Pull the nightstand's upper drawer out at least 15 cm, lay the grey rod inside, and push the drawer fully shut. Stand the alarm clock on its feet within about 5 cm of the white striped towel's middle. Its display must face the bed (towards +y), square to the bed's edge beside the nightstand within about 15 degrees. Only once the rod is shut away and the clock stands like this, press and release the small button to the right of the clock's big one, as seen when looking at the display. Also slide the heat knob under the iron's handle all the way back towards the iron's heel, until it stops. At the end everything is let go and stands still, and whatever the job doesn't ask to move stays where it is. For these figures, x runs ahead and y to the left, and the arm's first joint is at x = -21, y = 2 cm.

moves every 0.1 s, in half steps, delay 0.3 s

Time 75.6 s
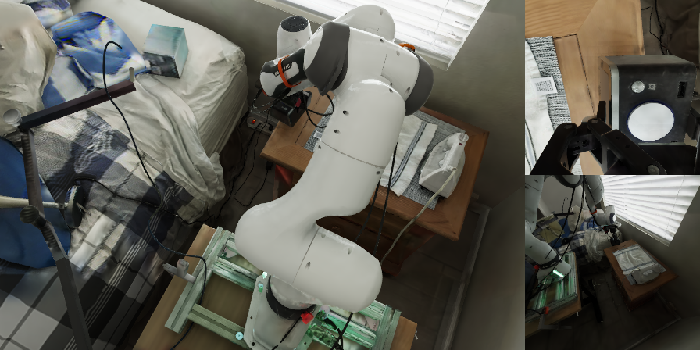C564 R524777446501600500418501558075e545634361

hold
R500506503
R499506504
R499504507
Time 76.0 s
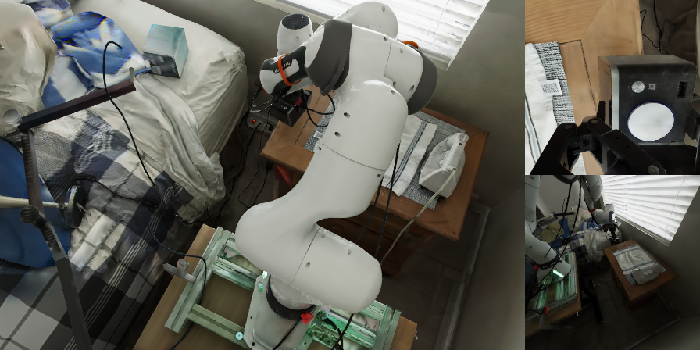C564 R524774444500600500418500558075e545632359

R499504507
R499504507
R499504507
R499504507
R499504507
R499504507
R499504504
R499504504
R499504502
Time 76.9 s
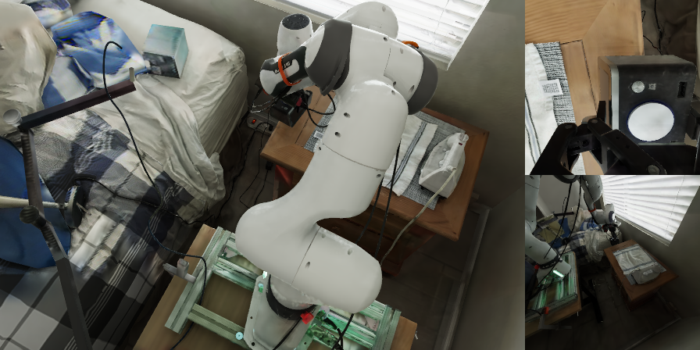C564 R524774444500600500418500557075e545632359

hold
hold
hold
hold
